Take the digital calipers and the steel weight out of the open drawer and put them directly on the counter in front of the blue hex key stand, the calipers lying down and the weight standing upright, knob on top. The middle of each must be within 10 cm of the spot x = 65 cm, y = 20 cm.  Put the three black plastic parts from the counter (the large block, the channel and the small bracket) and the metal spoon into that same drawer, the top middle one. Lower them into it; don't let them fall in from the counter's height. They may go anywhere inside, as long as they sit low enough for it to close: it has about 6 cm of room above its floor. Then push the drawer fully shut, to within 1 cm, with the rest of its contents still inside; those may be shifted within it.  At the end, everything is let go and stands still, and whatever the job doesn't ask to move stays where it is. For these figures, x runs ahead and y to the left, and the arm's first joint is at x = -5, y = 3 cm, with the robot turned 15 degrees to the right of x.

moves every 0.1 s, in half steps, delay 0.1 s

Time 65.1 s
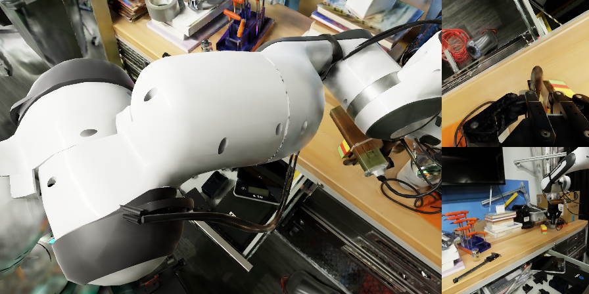C562 R576654327499600499470500595017e468560283

R436500528503502495490
R404498541503504493490
R366500546500506492490
R338498547500508490490
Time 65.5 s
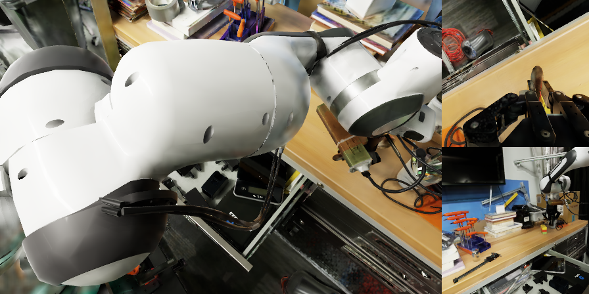C562 R568655332500600502469499595017e463554283

R321506520500510490490
R313514491499510492490
R317524449499512494490
R326530421499514494490
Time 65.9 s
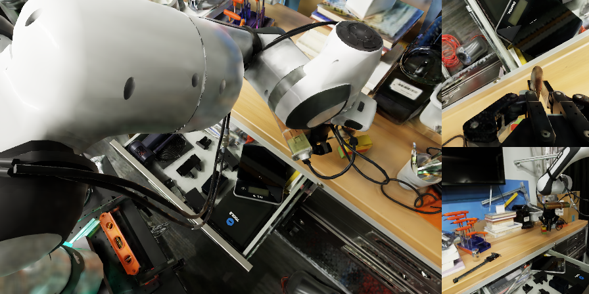C562 R545657337503600502470499595017e448542282

R337538405499514494490
R344542397499514494490
R358552395501512494490
R368560395501512494490
